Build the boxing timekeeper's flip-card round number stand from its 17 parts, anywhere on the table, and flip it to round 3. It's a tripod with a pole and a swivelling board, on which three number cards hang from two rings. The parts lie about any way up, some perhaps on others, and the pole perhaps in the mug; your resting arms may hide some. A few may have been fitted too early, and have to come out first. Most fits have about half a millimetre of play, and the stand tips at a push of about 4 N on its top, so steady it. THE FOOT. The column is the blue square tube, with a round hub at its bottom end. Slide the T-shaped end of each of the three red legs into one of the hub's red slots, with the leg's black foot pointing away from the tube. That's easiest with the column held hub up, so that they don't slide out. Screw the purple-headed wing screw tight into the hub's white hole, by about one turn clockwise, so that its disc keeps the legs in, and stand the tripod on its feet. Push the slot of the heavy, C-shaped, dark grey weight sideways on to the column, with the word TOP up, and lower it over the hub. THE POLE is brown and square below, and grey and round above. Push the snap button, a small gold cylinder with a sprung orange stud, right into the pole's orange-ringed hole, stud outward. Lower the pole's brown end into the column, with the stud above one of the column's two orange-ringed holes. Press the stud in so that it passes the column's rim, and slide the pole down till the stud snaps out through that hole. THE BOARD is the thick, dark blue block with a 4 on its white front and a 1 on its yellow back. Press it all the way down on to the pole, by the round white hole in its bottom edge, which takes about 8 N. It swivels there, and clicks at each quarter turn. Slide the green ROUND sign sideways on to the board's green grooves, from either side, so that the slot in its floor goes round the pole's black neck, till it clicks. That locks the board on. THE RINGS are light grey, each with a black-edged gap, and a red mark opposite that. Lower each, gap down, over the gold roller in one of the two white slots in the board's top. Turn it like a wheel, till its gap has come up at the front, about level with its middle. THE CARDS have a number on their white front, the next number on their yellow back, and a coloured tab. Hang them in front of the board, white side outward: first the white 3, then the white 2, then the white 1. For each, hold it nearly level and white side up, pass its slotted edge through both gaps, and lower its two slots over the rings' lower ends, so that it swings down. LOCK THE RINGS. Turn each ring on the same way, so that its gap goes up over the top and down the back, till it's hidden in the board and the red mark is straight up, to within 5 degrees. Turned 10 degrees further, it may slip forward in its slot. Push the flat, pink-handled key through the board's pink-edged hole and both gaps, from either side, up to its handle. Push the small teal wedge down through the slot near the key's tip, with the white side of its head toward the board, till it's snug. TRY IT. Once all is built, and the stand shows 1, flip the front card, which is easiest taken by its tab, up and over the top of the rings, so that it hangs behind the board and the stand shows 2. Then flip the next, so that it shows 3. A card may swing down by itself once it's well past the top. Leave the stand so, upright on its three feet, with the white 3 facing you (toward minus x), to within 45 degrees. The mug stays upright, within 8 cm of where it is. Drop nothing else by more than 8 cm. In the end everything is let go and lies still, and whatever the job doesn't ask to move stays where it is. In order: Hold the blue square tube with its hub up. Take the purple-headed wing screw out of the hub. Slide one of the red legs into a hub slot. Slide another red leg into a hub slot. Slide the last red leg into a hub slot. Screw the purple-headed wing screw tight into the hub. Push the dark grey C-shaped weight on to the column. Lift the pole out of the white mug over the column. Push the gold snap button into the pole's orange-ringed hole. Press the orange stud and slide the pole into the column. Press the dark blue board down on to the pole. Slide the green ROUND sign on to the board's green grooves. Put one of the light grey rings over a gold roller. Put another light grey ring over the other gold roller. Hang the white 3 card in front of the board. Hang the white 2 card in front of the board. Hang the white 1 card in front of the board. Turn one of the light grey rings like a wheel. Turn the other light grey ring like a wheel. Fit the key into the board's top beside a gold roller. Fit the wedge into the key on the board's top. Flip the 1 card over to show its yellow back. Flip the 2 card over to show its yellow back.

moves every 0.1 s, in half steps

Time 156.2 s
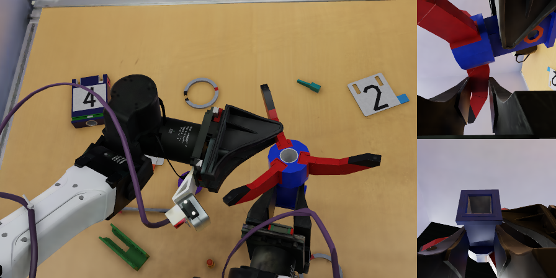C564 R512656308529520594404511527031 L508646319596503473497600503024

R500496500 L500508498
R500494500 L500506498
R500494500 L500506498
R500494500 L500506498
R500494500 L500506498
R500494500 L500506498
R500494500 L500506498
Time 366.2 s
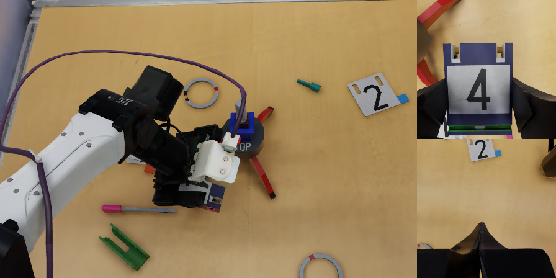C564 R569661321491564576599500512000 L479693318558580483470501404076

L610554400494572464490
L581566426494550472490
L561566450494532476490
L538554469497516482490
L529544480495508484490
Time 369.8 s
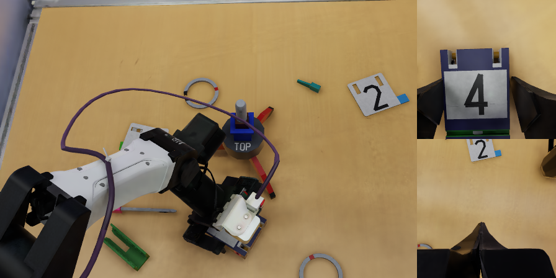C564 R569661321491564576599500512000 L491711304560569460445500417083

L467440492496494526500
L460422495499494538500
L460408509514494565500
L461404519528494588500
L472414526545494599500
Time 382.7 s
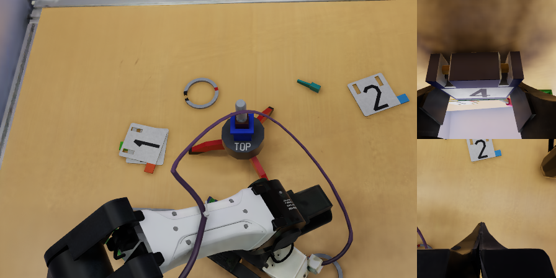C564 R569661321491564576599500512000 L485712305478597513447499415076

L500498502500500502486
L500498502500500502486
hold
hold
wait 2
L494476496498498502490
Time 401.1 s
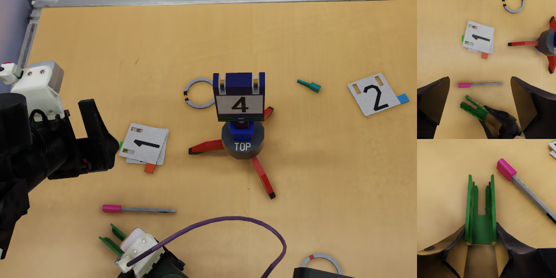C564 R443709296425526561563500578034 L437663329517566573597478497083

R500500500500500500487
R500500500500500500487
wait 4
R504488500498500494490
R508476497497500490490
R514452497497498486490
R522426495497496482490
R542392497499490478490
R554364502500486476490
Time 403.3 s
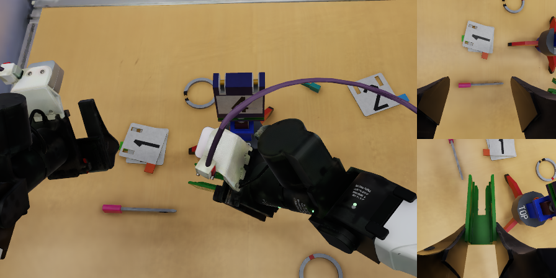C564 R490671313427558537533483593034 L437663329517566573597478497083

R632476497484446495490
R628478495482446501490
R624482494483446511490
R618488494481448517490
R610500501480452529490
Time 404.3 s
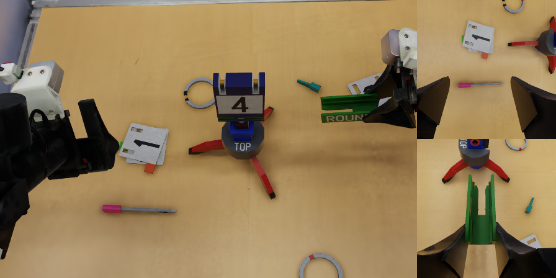C564 R543674345409540509508495600034 L437663329517566573597478497083

R413486520495494544490
R394470503496494532490
R403474483490496523490
R418466477489498517490
R436458470493496515490
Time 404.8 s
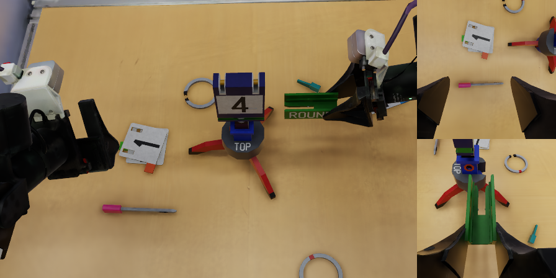C564 R528677348405530507506496600034 L437663329517566573597478497083

R449460463493494513490
R467470462491494511490
R479478461489494509490
R486478465491494509490
R487478463491494509490
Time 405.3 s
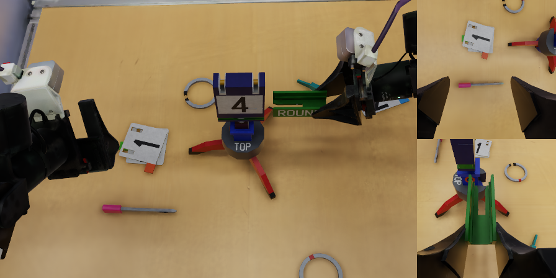C564 R524676348404529507506496600034 L437663329517566573597478497083

R487478463491494509490
R487478463491494509490
R488478467492494507490
R490482477494496506490
R495492484494498504490
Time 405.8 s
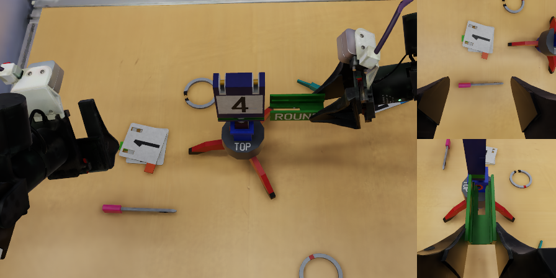C564 R523672344403525504504498600034 L437663329517566573597478497083

R499502490494500502490
R500506498
R500506504
R500504504
R500502506
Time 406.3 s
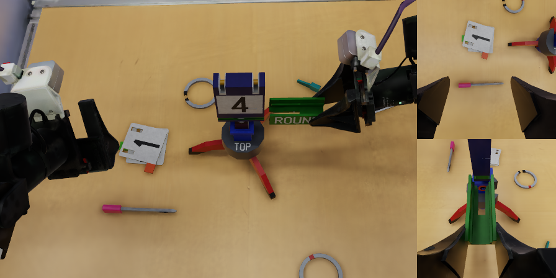C564 R523672343403525504504501600034 L437663329517566573597478497083

R500502506
R500502504
R502502504
R502502502
R502504502
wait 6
R494504502
R488504503
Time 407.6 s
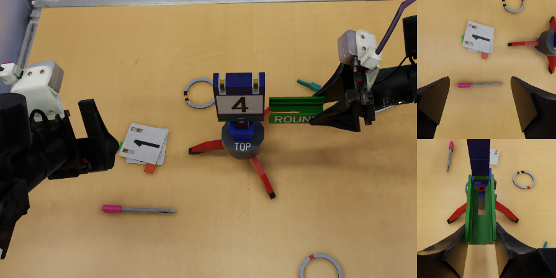C564 R522672343403524504504500600034 L437663329517566573597478497083

R488504505500502498490
R484504499
R482504497498500496490
R488504497
R492498501
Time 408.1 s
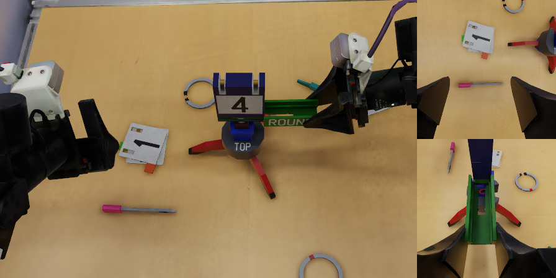C564 R520673343403524503503500600034 L437663329517566573597478497083

R498498504
R498498504
R498498504
R498498502
R498498502
R498496502
R498496502
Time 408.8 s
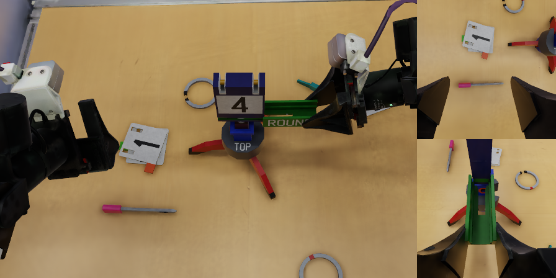C564 R520674343403526503504501600034 L437663329517566573597478497083

R500494502
R500492502
R500492502
R500492502
R508490501502504502490
R518488501500506502490
R518488501502506502490
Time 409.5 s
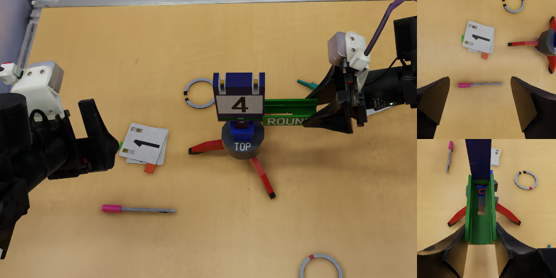C564 R520673343404526504505501600034 L437663329517566573597478497083

R510496497
R502504494
R501504492
R501504492
R502502494
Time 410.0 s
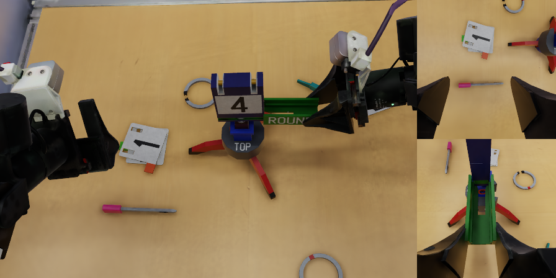C564 R520672343404526506506501600034 L437663329517566573597478497083

R502500494
R502498496
R502498498
R502500500
R500500502
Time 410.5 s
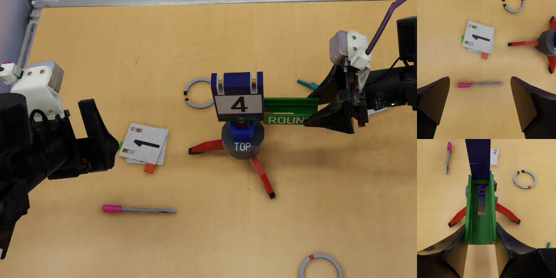C564 R520672343404526506507502600034 L437663329517566573597478497083

R500502500
R500504500
R498502500
R498502498
hold
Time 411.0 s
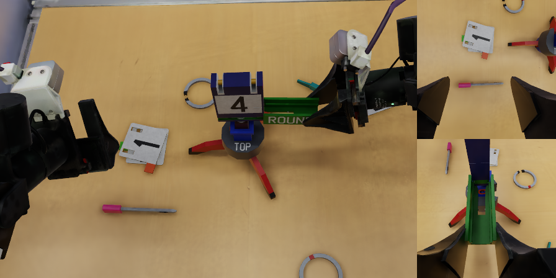C564 R520672343404526506507502600034 L437663329517566573597478497083

hold
hold
hold
hold
hold
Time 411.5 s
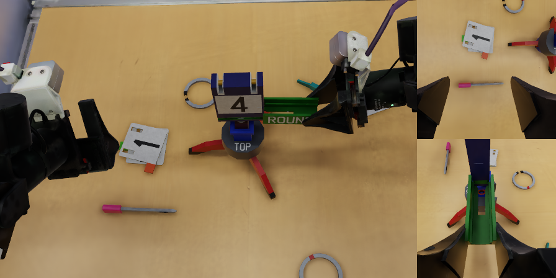C564 R520672343404526507507500600034 L437663329517566573597478497083

hold
hold
hold
R508502495498496498490
R516504495498496496490
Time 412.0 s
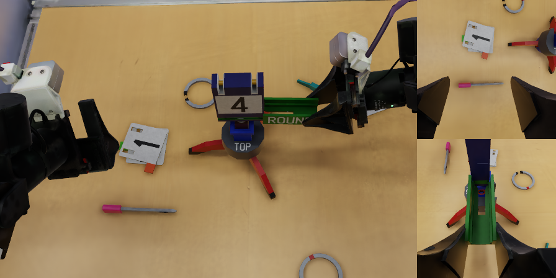C564 R520672343404526507507500600034 L437663329517566573597478497083

R516500501498496496490
R513494509
R504500506498496498490
R498508504
R498516498492498499490
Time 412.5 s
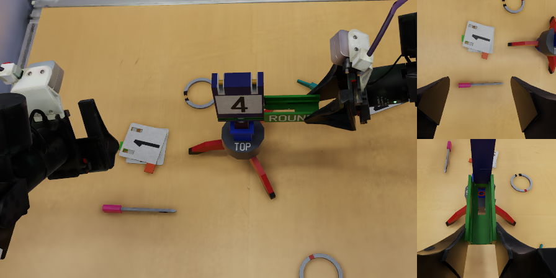C564 R520670343404527506504496600034 L437663329517566573597478497083

R498518498490498499490
R502516500490500499490
R502514500490500499490
R500514502490500499490
R500512504490500499490
R500514504490500499490
R498514506492500499490
R498516506490500499490
R498518504490500499490
R496518504490500499490
R494516504490500499490
R496516504492500499490
R496516504492500499490
R496516504492500499490
R496516504492500499490
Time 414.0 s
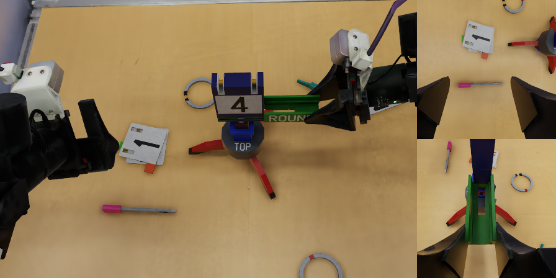C564 R520670343404527505505497600034 L437663329517566573597478497083

R496516504492498499490
R496514502494498498490
R496510500
R498508498
R498506498
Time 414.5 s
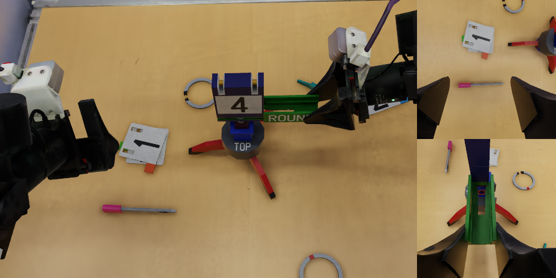C564 R520671343404527505505500600034 L437663329517566573597478497083

R498506498
R498506498
R498506498
R498504498
hold
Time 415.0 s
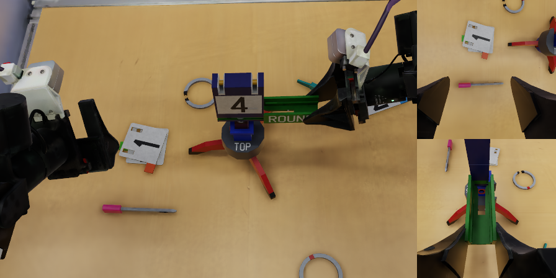C564 R520672343404528504504499600034 L437663329517566573597478497083

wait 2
R504502498500502500490
R510504497
R514506497498502502490
R516506497
R516506497
R516506497
R516506497
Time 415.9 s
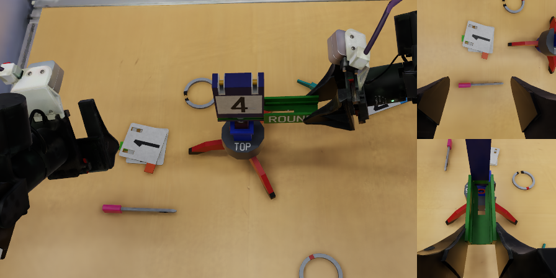C564 R520672344404528504504498600034 L436663329517566573597478497083

R516506497
R516506497496504502490
R514506495496504502490
R510502495
R508492503
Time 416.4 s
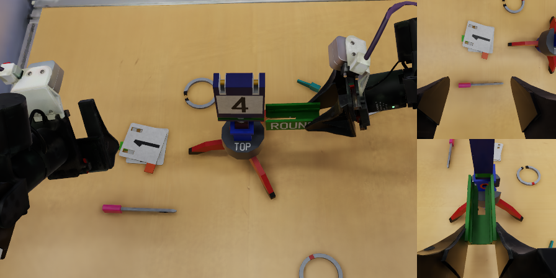C564 R521675342404528504504502600034 L436663329517566573597478497083

R504484506
R500484504
R498486502
R498488500
R500490498
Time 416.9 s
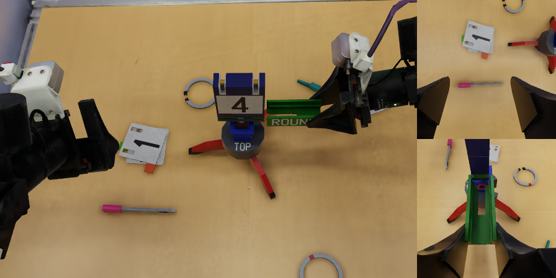C564 R521674343404527505505501600034 L436663329517566573597478497083

R500492498
R500492498
R500494498
hold
hold
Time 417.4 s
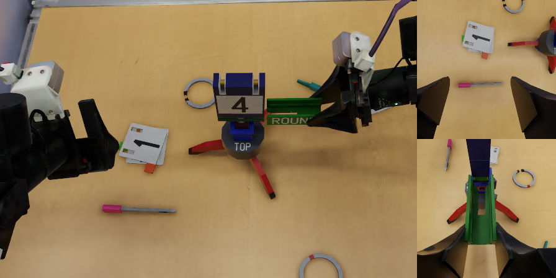C564 R521672343404527505505499600034 L436663329517566573597478497083

hold
hold
R500502500500502502490
R498500500
R494498498
R488494499
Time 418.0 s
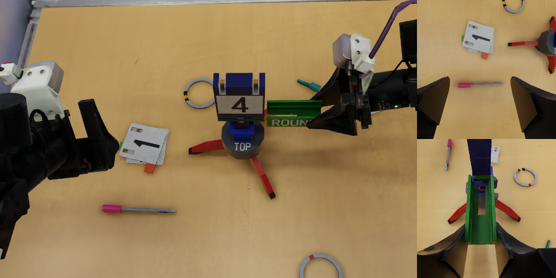C564 R521673343404526506506500600034 L436663329517566573597478497083

R486494499
R488498497500500502490
R484500497
R486502497
R490502497
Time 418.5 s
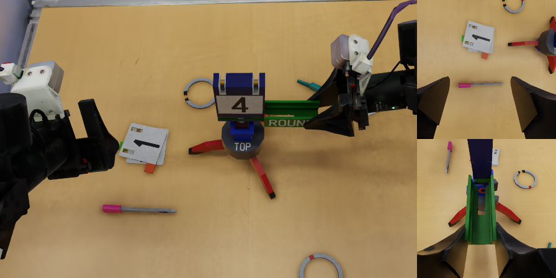C564 R520673342403525506507501600034 L436663329517566573597478497083

R492498501
R494500498
R494500498
R494500498
R494500498
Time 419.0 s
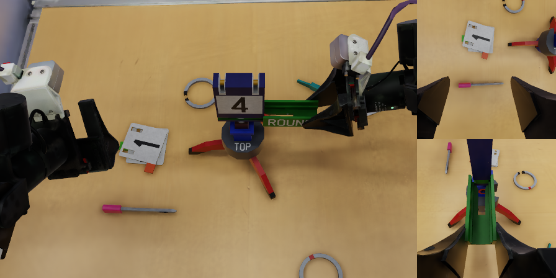C564 R520673342403525506506500600034 L436663329517566573597478497083

R496500498
hold
hold
R492500503
R488500505
R484498507
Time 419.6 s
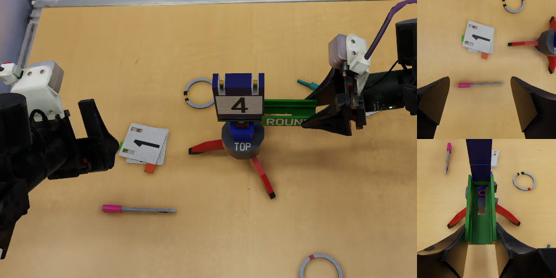C564 R519673342403525506507500600034 L436663329517566573597478497083

R482500505
R480500503
R486502503
R490502503
R496502502
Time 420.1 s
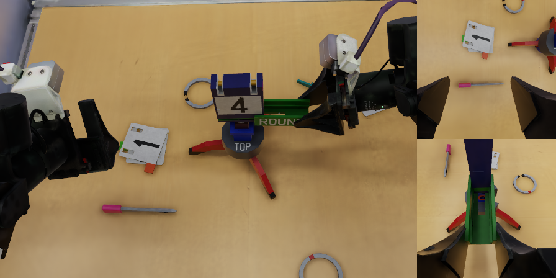C564 R516672343404526506507500600034 L436663329517566573597478497083

R498504502
R498504502
R498504502
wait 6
R492502505
R484500507500502500490
R476500508
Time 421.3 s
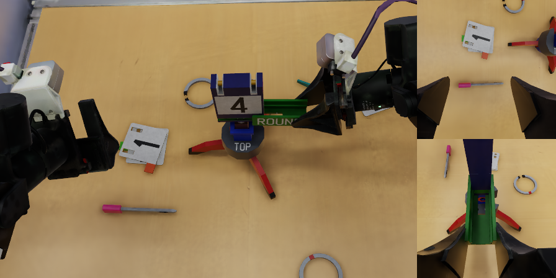C564 R515672343404526506507500600034 L436663329517566573597478497083

R474500508
R474500508
R476500508
R484500507
R484500507
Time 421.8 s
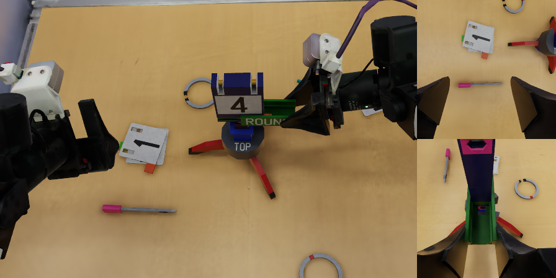C564 R511672343404526507507501600034 L436663329517566573597478497083

R484500507
R482500507
R480500505
R480502503502498500490
R484502501
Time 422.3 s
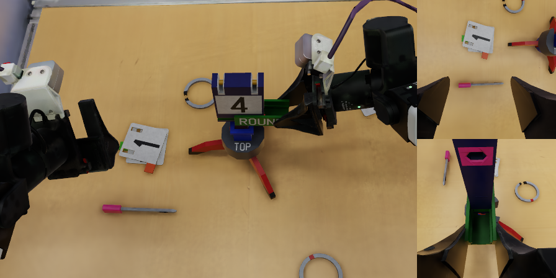C564 R508672343404526507507500600034 L436663329517566573597478497083

R488502503
R492502503
R494502502
R494502502
R494502502
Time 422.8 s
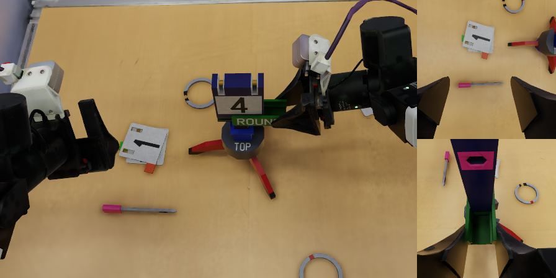C564 R507672343404526507507499600034 L436663329517566573597478497083

R496502502
hold
hold
hold
hold
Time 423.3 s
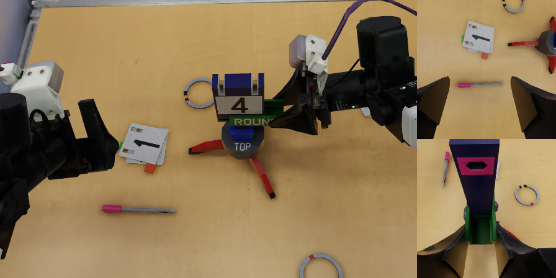C564 R506673343403526506506499600034 L436663329517566573597478497083

hold
hold
hold
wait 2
R494498502
R486498505502502502490
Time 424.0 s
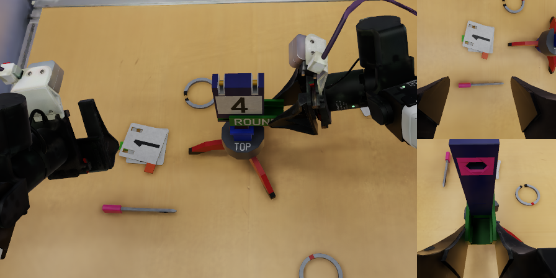C564 R506673343404526506506500600034 L436663329517566573597478497083

R480498505
R474498504
R476498504
R476498504506500502490
R476498504506498502490
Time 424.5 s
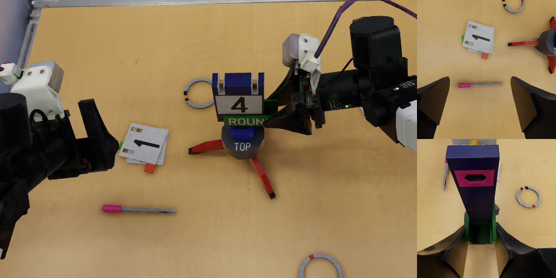C564 R504673343403526506506501600034 L436663329517566573597478497083

R476498504506498504490
R474498502506498502490
R474498500
R478498499
R480498501
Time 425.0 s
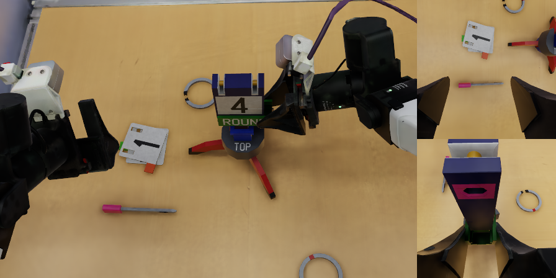C564 R502673344403525506506500600034 L436663329517566573597478497083

R482498501
R482498501
R482498499
R484498501
R484498501
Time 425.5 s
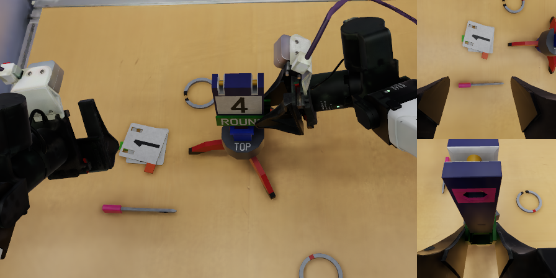C564 R501673344403525506506500600034 L436663329517566573597478497083

R488498501
hold
hold
hold
R498500500502498502518
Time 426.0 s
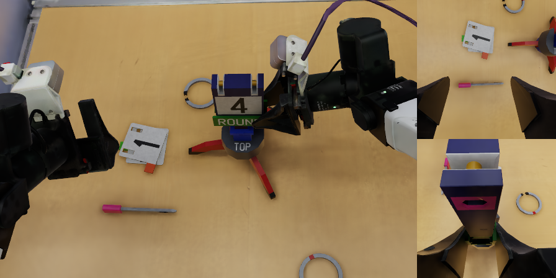C564 R500673344403525506506499600034 L436663329517566573597478497083

R498500500502498502518
R498500500502498502516
R512502505
R521504511
R519504509
